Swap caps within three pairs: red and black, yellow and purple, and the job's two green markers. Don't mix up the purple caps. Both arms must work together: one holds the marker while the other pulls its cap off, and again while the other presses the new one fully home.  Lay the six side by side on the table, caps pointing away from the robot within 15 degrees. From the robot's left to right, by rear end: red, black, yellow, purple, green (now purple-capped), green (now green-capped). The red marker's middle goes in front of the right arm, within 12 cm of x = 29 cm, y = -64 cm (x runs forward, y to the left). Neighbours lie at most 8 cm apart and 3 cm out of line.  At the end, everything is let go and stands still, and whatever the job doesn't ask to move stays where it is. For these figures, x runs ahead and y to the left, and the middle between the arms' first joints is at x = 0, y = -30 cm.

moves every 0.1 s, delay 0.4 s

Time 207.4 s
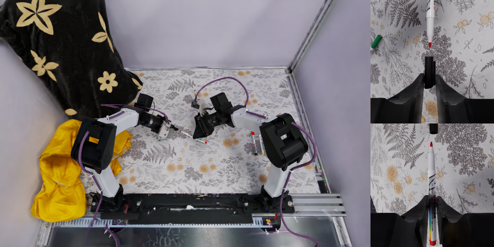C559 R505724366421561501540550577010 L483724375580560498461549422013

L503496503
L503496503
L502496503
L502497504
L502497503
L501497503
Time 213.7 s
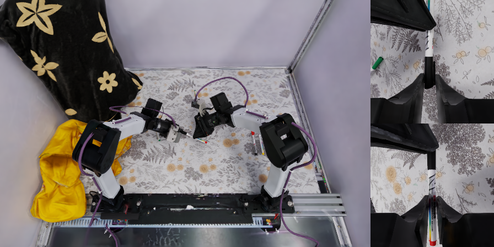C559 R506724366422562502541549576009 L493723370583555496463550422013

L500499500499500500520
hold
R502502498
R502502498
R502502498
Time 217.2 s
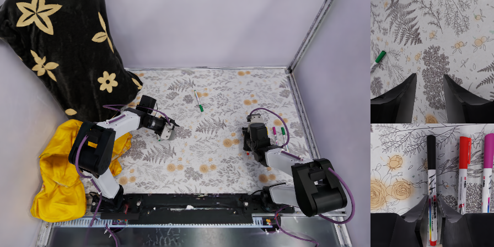C559 R569737366499571571600500502009 L488720370583555495462550422034

hold
R499500500500499500520
R499500500500499500520
R499500500500499500518
hold
hold
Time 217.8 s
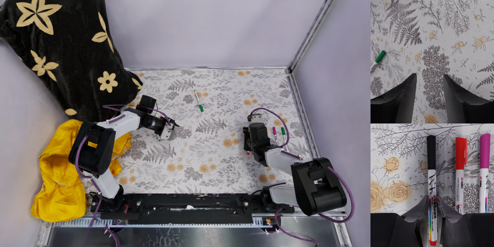C559 R569737366500570571600499500010 L488720370583555495462550422034

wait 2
R499491500 L499487500
R499482500 L500473500
R499461500 L500459500
R499441502 L500451501
R499430500 L499466498
R501433494496500500500 L497486495497500501500
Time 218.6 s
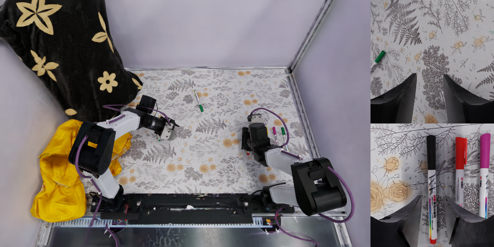C559 R570737365500571571600499500028 L488719370583555494462549422034

R503455486492500499500 L496501494496500502500
R504473483490500498500 L497504496496500502500
R503492482490499498500 L498503498
R502500484492499499500 L498502499
R501500489495499499500
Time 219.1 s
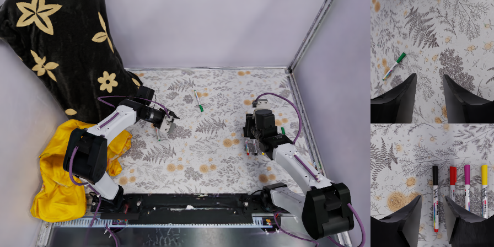C559 R568711371499564577600501500028 L489705371584554496463552424034

R501498493
R500495496 L500500502
R500494498 L500501502
R500494499 L500502501
R500495500 L500503501
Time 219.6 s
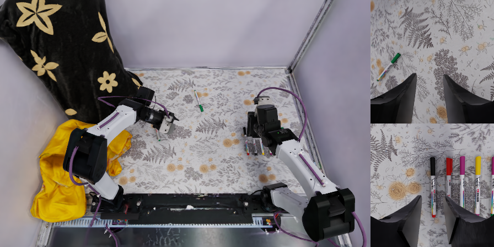C559 R569708367500571571600500500028 L488706370583555495462550422034

R500497500 L500503501
L500502501
hold
hold
hold
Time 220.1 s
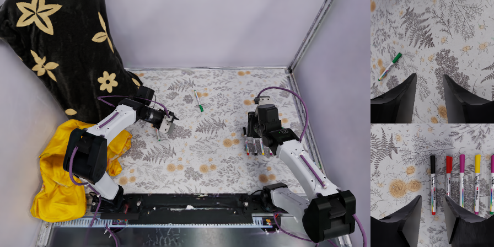C559 R569707366500571571600500501028 L488705370583555495462550422034

hold
hold
hold
hold
hold
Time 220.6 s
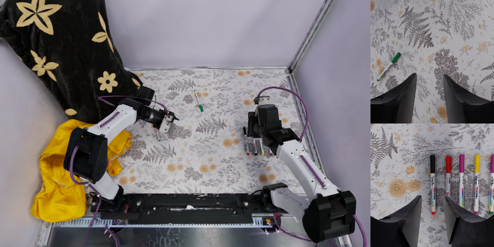C559 R569707366500571570600499501028 L488706370583555495462550422034

hold
hold
hold
hold
hold
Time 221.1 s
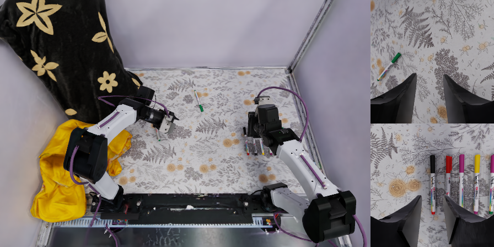C559 R569707366500571570600499501028 L489706370583555495462550422034

hold
hold
hold
hold
hold
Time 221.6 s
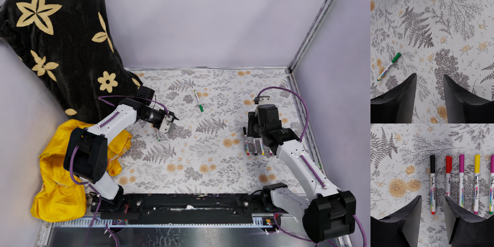C559 R569707366500571570600499501028 L489706370583555495462550422034

done
